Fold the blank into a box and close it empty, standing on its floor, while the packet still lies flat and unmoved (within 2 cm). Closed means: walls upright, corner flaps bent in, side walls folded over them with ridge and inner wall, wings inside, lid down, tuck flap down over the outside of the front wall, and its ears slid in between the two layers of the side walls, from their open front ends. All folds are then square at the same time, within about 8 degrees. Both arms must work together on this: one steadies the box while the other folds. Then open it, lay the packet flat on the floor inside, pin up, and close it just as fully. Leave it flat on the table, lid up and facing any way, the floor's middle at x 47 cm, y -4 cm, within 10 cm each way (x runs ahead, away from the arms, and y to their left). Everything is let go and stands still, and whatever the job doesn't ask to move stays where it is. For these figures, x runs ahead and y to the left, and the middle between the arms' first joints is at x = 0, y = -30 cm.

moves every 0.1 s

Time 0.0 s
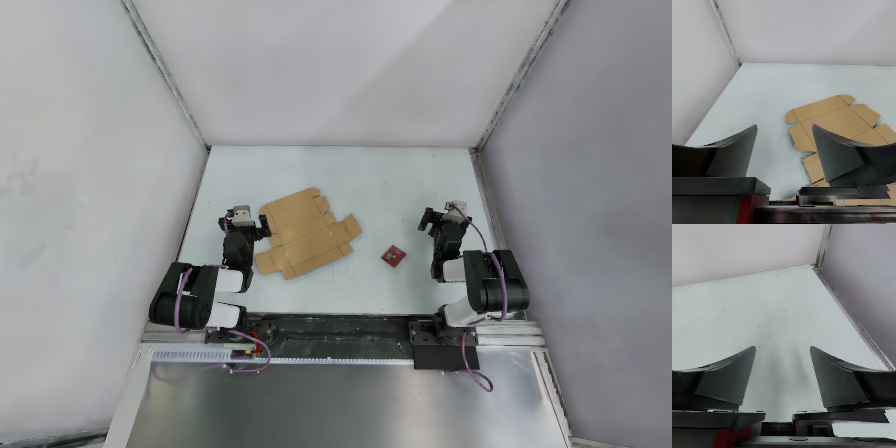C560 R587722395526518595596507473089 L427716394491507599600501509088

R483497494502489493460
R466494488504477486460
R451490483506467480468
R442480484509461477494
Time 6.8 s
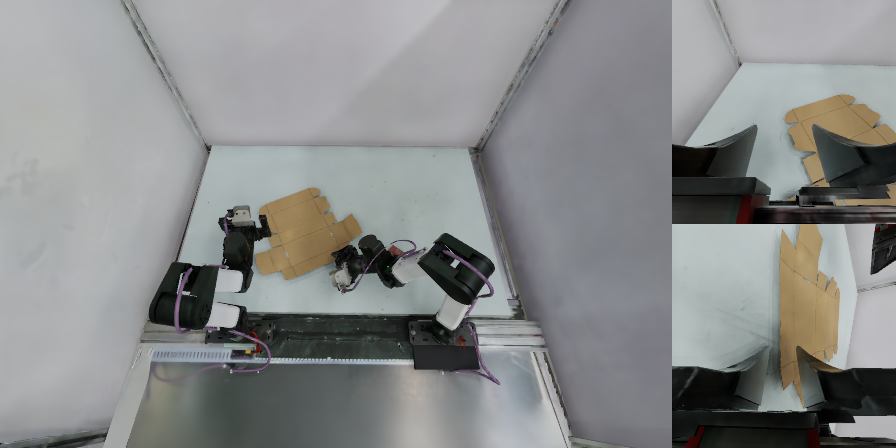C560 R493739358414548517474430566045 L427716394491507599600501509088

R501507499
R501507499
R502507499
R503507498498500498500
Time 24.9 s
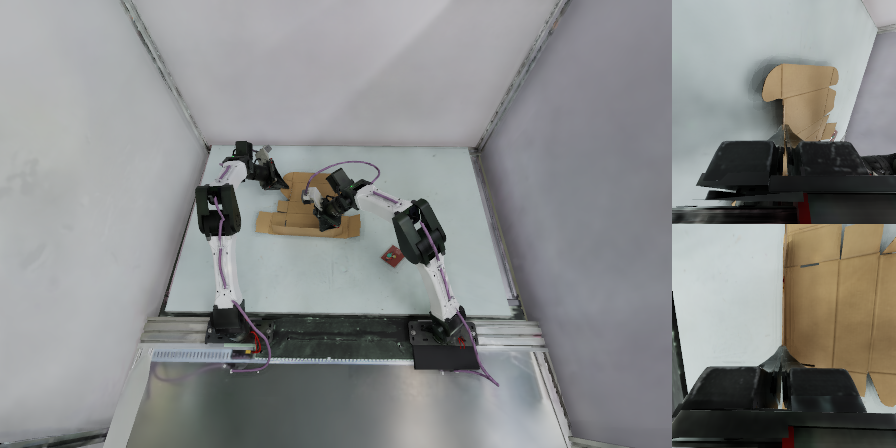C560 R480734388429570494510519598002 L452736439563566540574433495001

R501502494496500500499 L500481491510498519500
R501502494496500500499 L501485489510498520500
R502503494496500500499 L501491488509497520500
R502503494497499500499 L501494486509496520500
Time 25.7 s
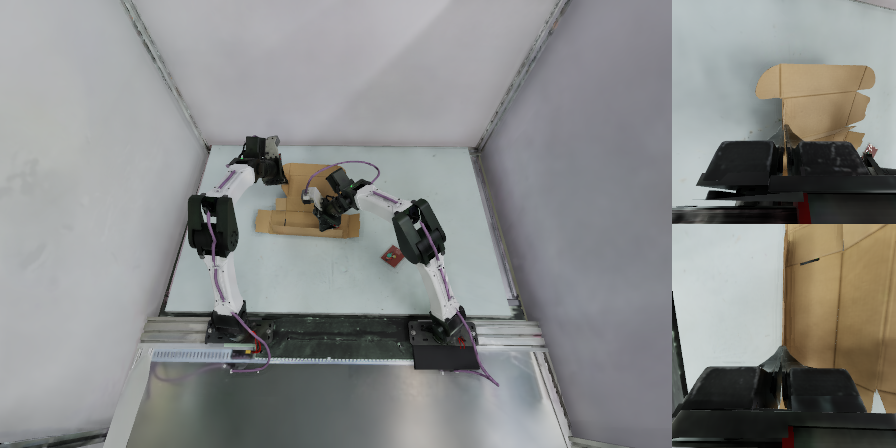C560 R480734388429570494510519598002 L454722433535572559593466486001

R501502494497500500499 L502506479507494520500
R501502494497499500499 L502512479506494519500
R501502494497499500499 L502516480503494517500
R502502494497499500499 L502520481501495514500
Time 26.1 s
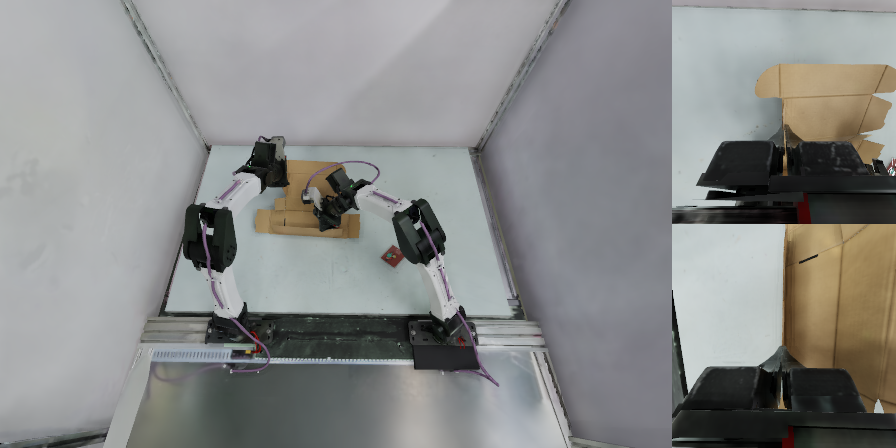C560 R480734388429570494510519598002 L455716430517568571598487489001

R501502494497500500499 L501524484498496511500
R501502494497500500499 L501526483497497509500
R501502494497500500499 L502526481496497509500
R501502494497499500499 L502526479496497510500
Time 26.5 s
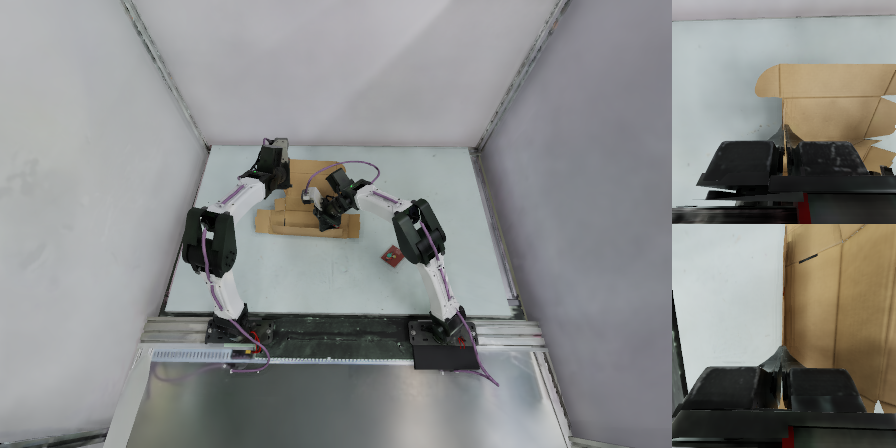C560 R480734388429570494510519598002 L455715428509564576600495492001

R501502494497499500499 L502526477496496510500
R501502494497499500499 L502528478495497509500
R501502494497500500499 L502530481493499507500
R501502494497500500499 L502532483492500504500
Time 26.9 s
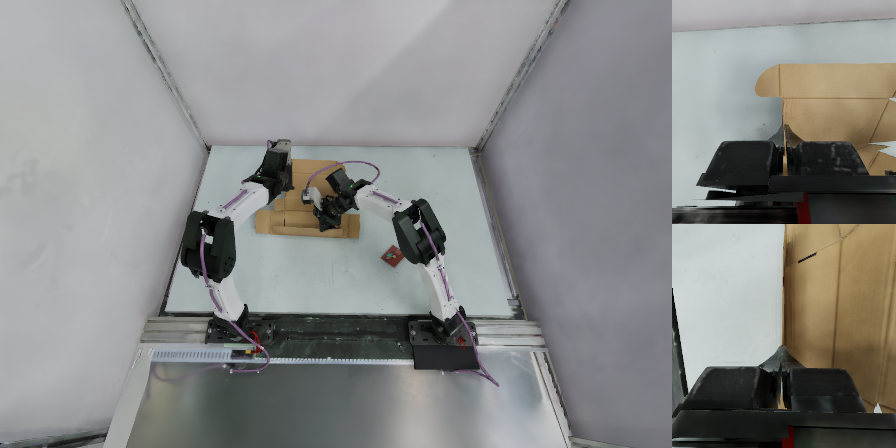C560 R480734388429570493510519598002 L455713427503561579600501495001

R501502494497500500499 L502533484491501503500
R501502495 L502533484491501503500
R501502494 L502532484490501503500
R501502495 L502531484490501503500
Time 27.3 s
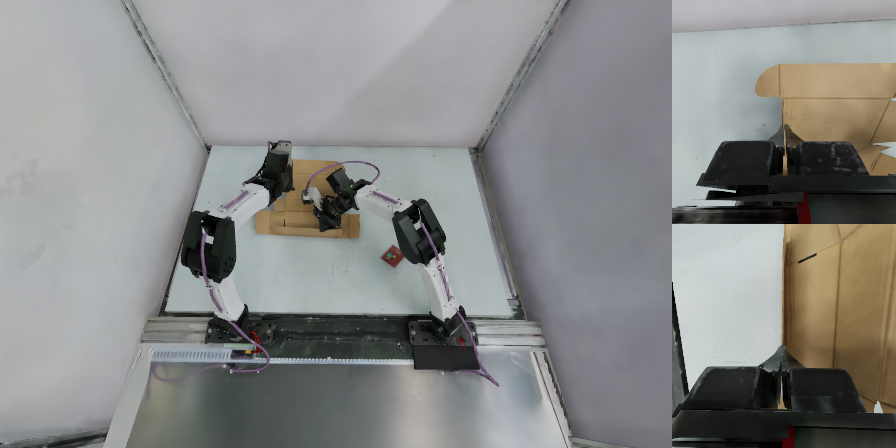C560 R480734387429570493510519598002 L455714427502560580600502496001

R501502495 L502529484490501502500
R501501496 L501527485490501502500
R501501498 L501523487491502502500
L502519489492502501500
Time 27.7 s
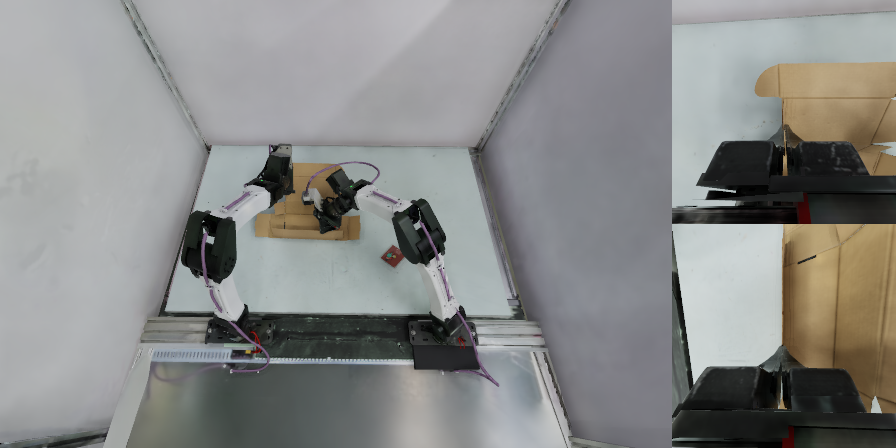C560 R480734386429570490509522597002 L455717425500562578600503497001

R500501502 L501517491492502501500
R500501503 L501516492493502501500
R500501503 L501512494495502501500
R500501503 L501504498
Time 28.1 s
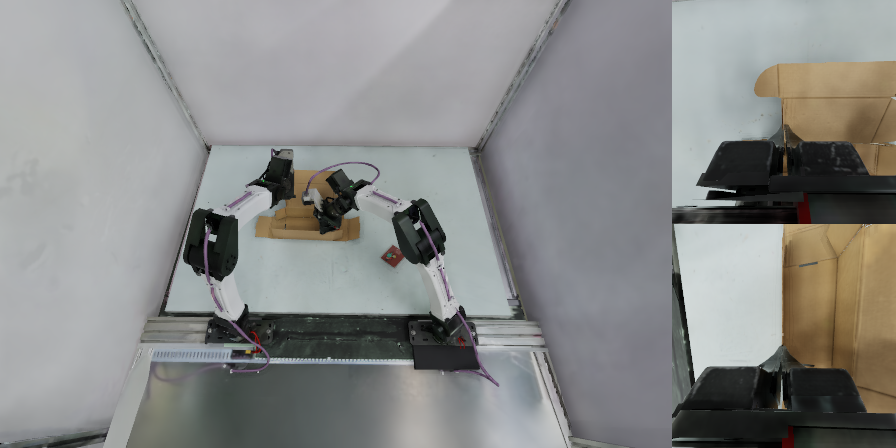C560 R480734385429570490509524597002 L455722422500568573600504496001

R500501504 L501497502
R501501504 L501493505503501500500
R500501504 L501492506503501500500
R500501504 L501492506503501500500
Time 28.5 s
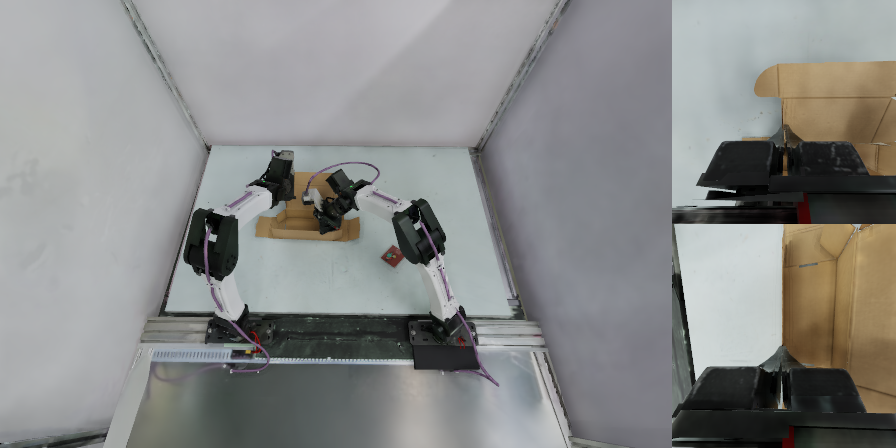C560 R480734385429570490509524597002 L455723421501569572600504496001

R500501504 L501492506503500500500
R500501504 L501492506503500500500
R501501504 L501492505503500500500
R501501504 L500492506503500500500
R501501504 L500493505503500500500
R500501504 L500493505503500500500
R500501504 L500493505503500500500
R500501503506500500500 L500495502504500500500
R500500501509500500500 L500496500504500500500
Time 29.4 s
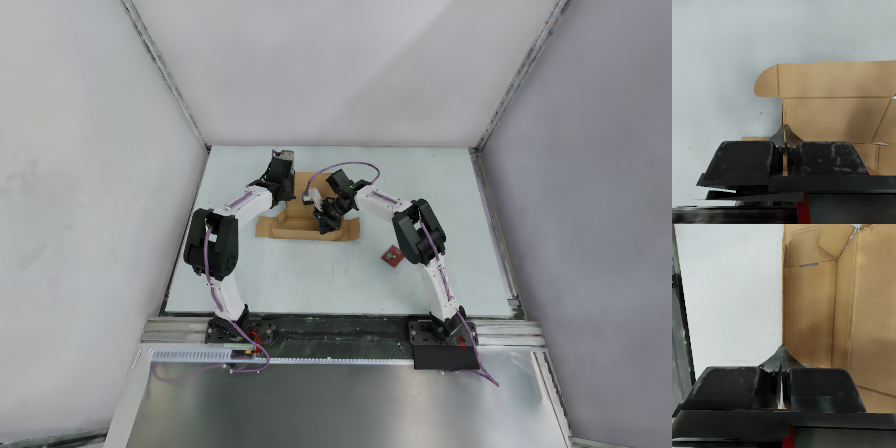C560 R480734385429570490509524597002 L455723421501569572600504495001

R501501499512500499500 L499498497505500499500
R500500500513500499500 L498500495504499499500
R500500498516500498500 L497499492505499499500
R500499497519500498500 L497498490504499499500
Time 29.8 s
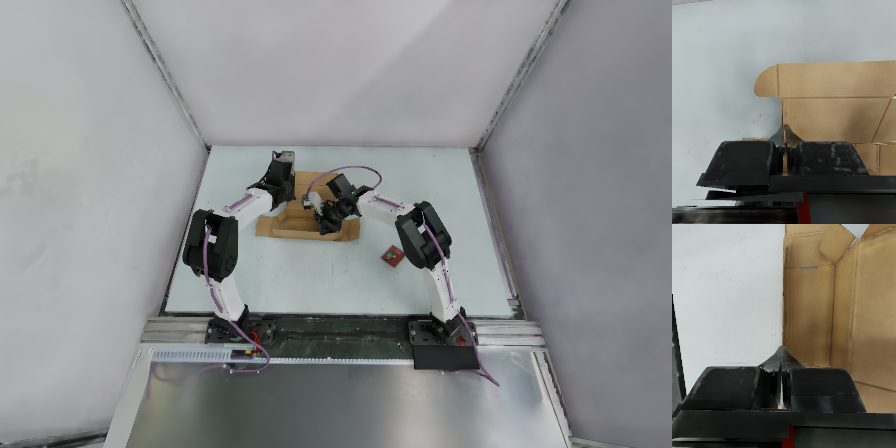C560 R480734384428570498510513599002 L456723422502566575600504494001

R500500498516500498500 L497499490503498499500
R500500501511499498500 L497499492
R500500503506499498500 L497500493
R500500503505499498500 L497500493
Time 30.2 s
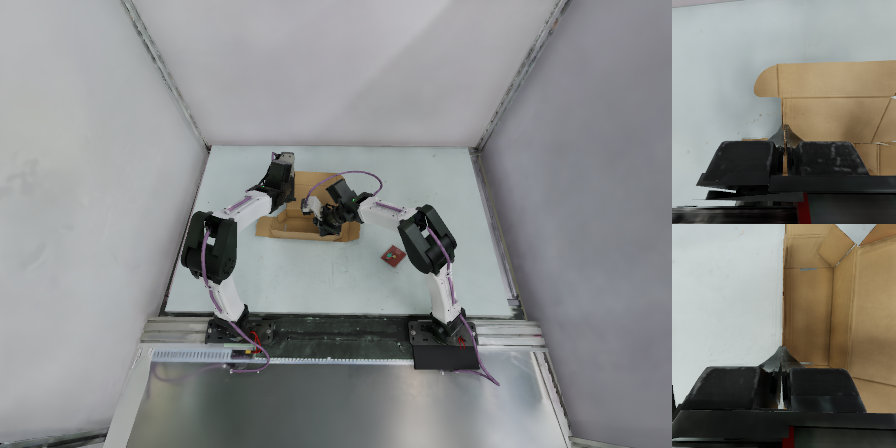C560 R480734383429570503510505599002 L456722421502565576600504494001

R501500503505499498500 L497500493
R500500503505499499500 L497500494
R500500503505499499500 L497501495
R501500503505499498500 L498502496
